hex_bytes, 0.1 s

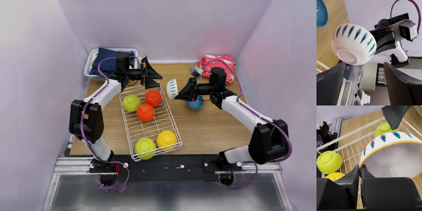R 96 612 401, -100 9 1, 4 28 96, 5. L 5 585 476, 98 14 13, 15 -98 -10, 68. Camera 855, 0 87 49, 100 0 0

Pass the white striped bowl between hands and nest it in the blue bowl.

7B983B7E678075B84AFFF7DD7E47DA8B27C585333A
